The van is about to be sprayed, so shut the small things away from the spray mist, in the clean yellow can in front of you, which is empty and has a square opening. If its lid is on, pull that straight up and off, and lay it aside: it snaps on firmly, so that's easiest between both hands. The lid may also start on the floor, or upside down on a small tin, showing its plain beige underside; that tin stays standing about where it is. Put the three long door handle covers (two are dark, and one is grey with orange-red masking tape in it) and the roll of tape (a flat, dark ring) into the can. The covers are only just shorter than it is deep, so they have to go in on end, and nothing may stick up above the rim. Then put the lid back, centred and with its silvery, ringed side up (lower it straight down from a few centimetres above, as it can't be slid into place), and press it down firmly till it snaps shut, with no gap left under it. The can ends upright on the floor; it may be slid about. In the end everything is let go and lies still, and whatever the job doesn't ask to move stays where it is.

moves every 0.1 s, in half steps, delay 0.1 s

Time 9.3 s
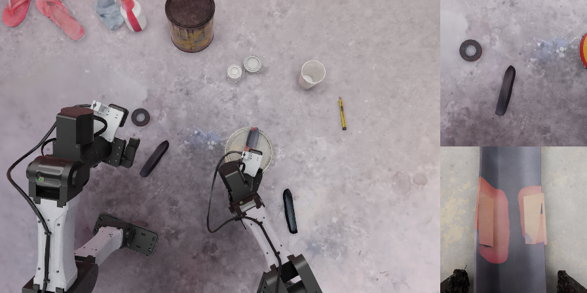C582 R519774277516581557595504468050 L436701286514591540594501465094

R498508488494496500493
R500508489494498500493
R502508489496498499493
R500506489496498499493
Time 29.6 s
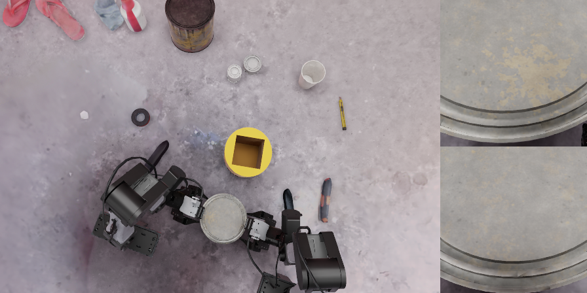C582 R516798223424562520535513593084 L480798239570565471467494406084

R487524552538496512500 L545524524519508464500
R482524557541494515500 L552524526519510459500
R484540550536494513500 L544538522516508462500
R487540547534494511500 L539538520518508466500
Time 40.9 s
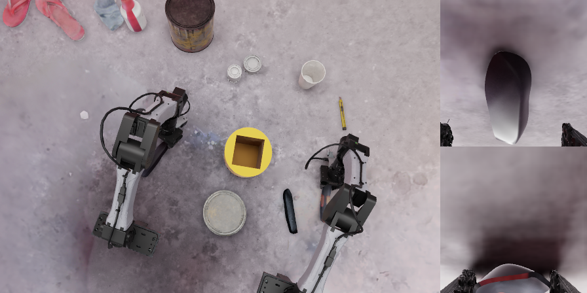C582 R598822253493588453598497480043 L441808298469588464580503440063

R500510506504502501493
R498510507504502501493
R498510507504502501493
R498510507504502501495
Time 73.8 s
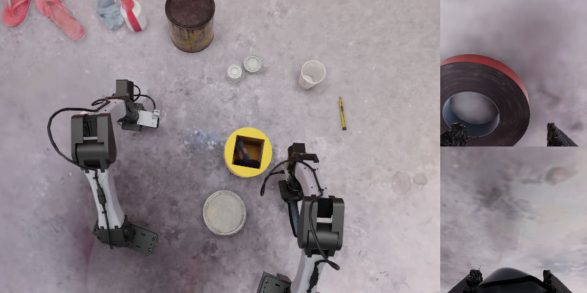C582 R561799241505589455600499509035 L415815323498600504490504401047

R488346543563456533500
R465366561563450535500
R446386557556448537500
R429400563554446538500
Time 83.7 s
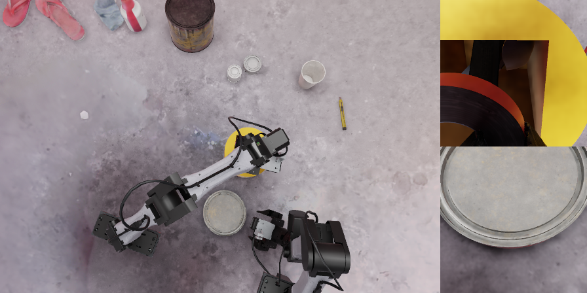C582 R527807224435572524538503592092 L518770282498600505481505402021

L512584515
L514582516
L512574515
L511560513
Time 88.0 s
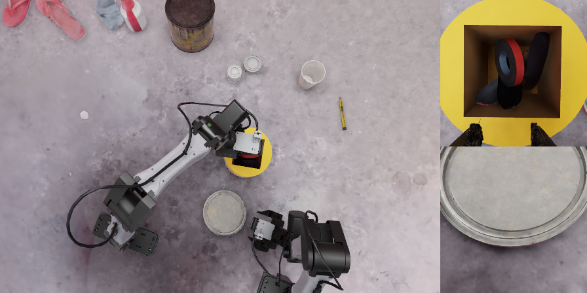C582 R527807223435573524539504592092 L511755291539592497484503401029

R511578496 L429546426495510485540
R505592496 L404558396492514477540
R498574524513498500500 L414544403498516465524
R483540547523496498500 L437544429505516454515
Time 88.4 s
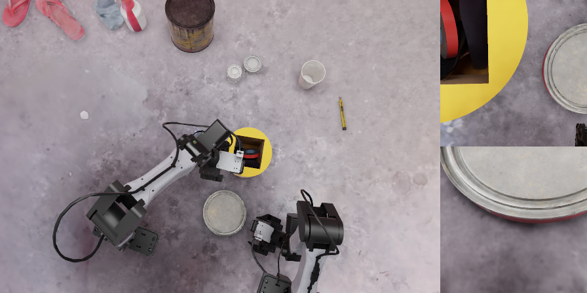C582 R527820218435574518540513591092 L496767274537592488481495402083

R472522546521498499500 L445558435505516454500
R463508539513498502500 L453576438505516456500
R464504536509502501500 L456588441506516457500
R478502529504506501500 L465596451507516459500
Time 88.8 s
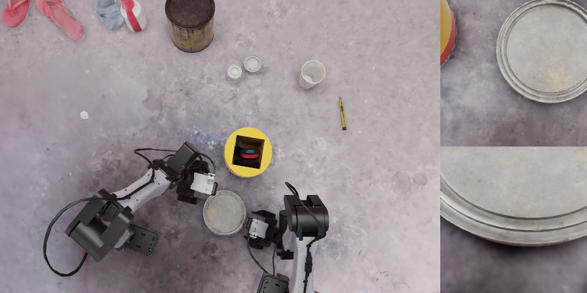C582 R523824222435573521536505593092 L482780260547586483476494403092

R490502519502506499500 L471608459507516461500
R499500515500506500500 L474622463509514465500
R500502513 L475624466511512466500
R500502511 L498610488517508471500
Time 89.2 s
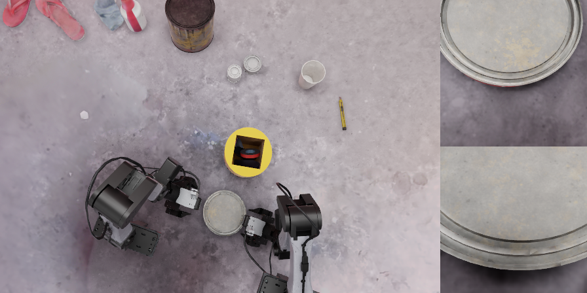C582 R521824224435572523537504593092 L470803245555580475471490405092

R500502511 L518598508522506471500
R499502509 L544570522523506475500
R499502504 L559552523520504478500
L566524513515502482500
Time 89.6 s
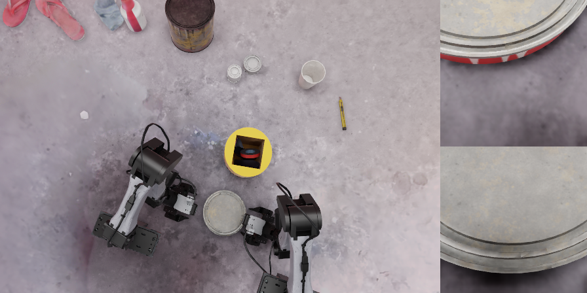C582 R521824225435572524538504592092 L469821243560577477468496405092

L558510496504498488500
L537504497498494494500
L519506506497492499500
L505508507496492501500
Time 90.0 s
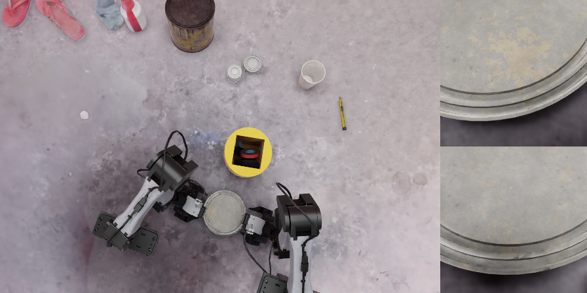C582 R521824226435572524539504592092 L478822242564574478464504407092

L498510505497492503500
L497512503497494503500
L496512501497496503500
L496510499
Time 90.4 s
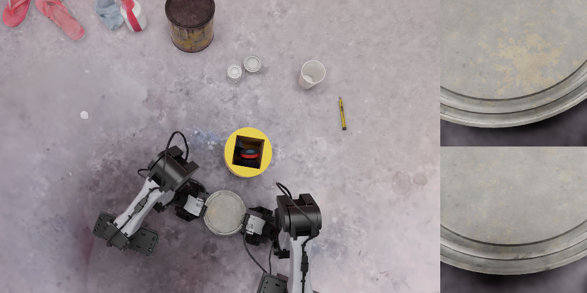C582 R521824226435572524539504592092 L479822243565573479466504406092

L496508499
L496504499
L496504499
hold
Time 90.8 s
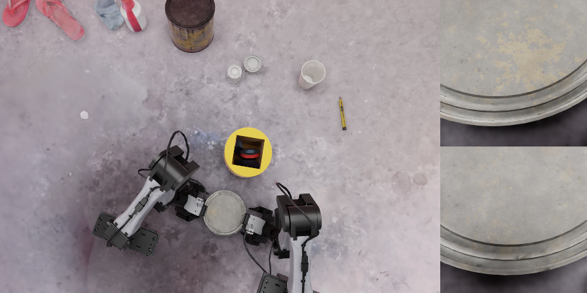C582 R521824226435572524539504592092 L479823243564574479466503406092

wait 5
R494502506 L508504497
R488504513 L516506498
R481506513 L522508496
R481508513 L523508492
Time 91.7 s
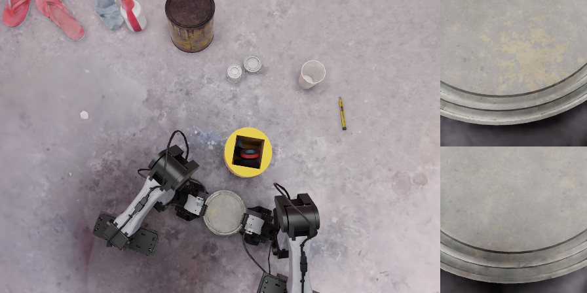C582 R520824226434572524538504592092 L479823243565573479467502405092

R484498514503502501500 L523500494501502497500
R489490517506500504500 L521492499502502495500
R488486519508500506500 L523488500503504490496
R485484522511498507500 L527484499502506489500
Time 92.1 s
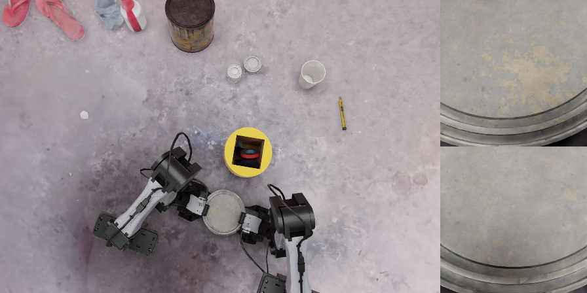C582 R517824227434571523537504593092 L481823243565573479467502405091

R482480526512496511494 L532480499504508486494
R478476529515494512494 L533476497504510482500
R477472531518494515493 L537472497503510480495
R474468535519492517494 L542468498505512477500
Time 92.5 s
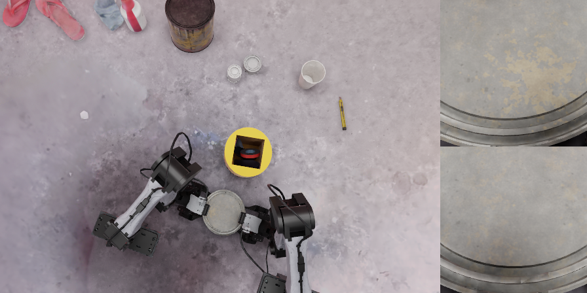C582 R517824227434571523537504593090 L481823243565573480468502405088

R475468532518492515500 L539470497503512478506
R478470529515494514500 L535470496503510480500
R477462531518494515500 L537464495503512478500
R475456532518492515506 L539456497503512478500
R475448532518492515500 L539448497503512478500
R475438532518492515500 L540440499503512478500
R473426533519492517500 L542426498504512475500
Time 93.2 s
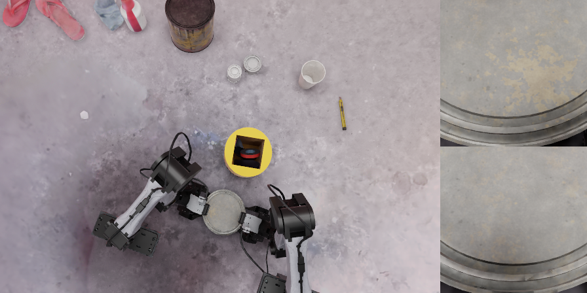C582 R517824227434572523537504593086 L481823243565573480468502405086

R472416535521492518500 L541418496504512475500
R472404535522492520500 L540408494504512475500
R472396533522492520500 L540402494502512476500
R472380533520490520500 L538388495502512476500
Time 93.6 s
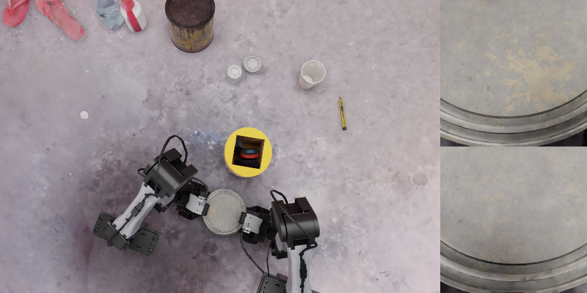C582 R518818227435573523538504593085 L481816244566573481468503405085

R471370532520490520500 L538378493500512477500
R471360527517490519500 L535368490499512479500
R471356525516490522500 L534364488499512479500
R470348523514490522500 L531356487496512478500
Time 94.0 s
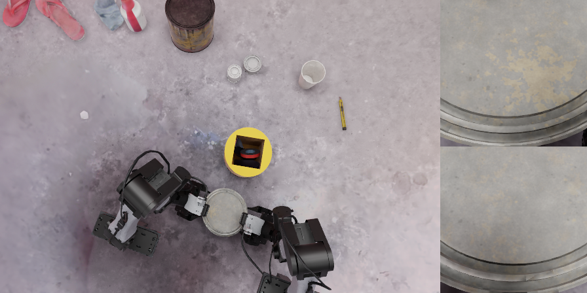C582 R518804228437573525538502592085 L482802245566573482469506405085

R471342519514490527500 L530352483493514479500
R469336515513490529500 L529346479490514478500
R471334513511488530514 L527342480488514477500
R471334519509488531500 L526344484486514478514
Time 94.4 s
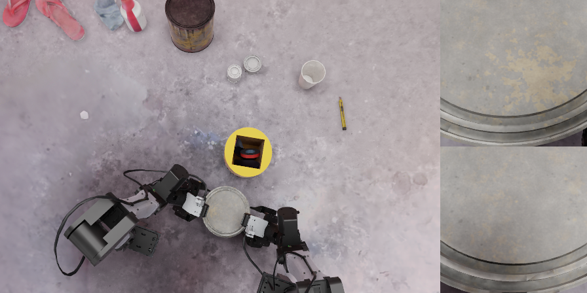C582 R519786230438573527539499592087 L483783247567572485469509406084

R474332522507486531496 L528344488484514478500
R484346538505488532491 L534356505483514481496
R492356554507488531494 L539368520483514481491
R497384575507486531500 L548394545484514480494
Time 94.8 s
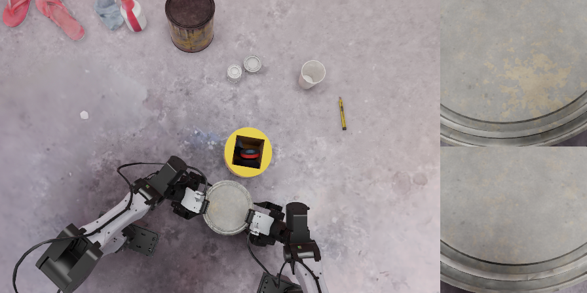C582 R521767235436572528540500592085 L485765251569570484469508405087

R499410587509484531500 L555418559484514480500
R503438597509484531500 L560446568486516478500
R504446600511486532500 L563454571489516476500
R506446606516486533500 L567456576492516473500
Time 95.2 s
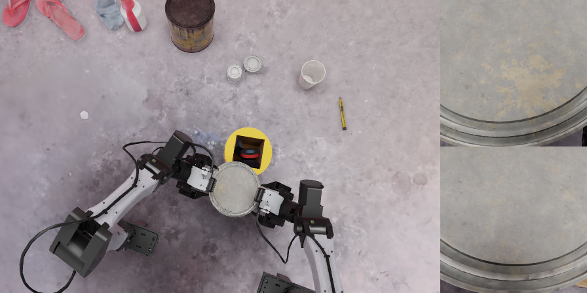C582 R526761250434571526540504592085 L490759266569570480469503405085

R505446611518486532500 L571454579494514472500
R504446611519486529500 L572454578494514472500
R503448609517486530500 L574456576493514475500
R496466595516486528500 L570474560493516475500
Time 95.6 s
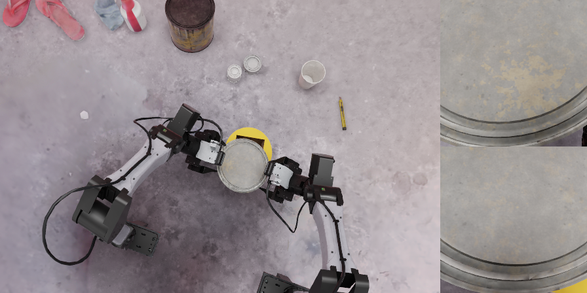C582 R533761268432569526540504592085 L497759284570568480470503405085

R491486582515486529500 L567492544492516477500
R477508549515484529500 L555514510492516477500
R470520528515484529500 L546526492492514477500
R465514515518486527500 L541520479496514476500
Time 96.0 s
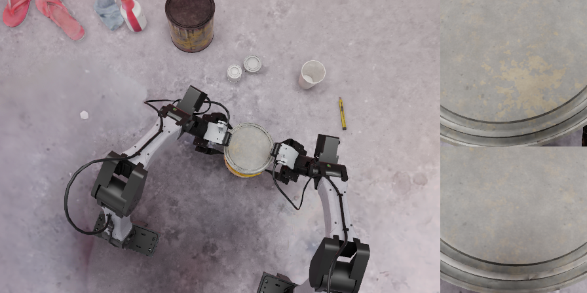C582 R537767280432568525540506592085 L502765296570568478469501405085

R466504517520486527500 L542514481499514475500
R471502515521488524500 L536512481500512477500
R474508509518490521500 L531516480499512479500
R481510507516492520500 L526518482500510483500
